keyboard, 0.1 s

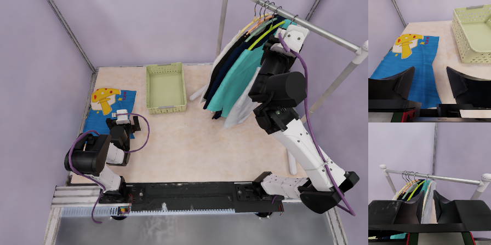R 269 395 462, 46 -29 84, 87 -1 -49, 28. L -322 877 494, -16 16 98, 99 9 14, 91. Camera 937, -3 88 47, 100 3 0

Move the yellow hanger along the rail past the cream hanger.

R> d1 f2 w7 k1 e1 x1
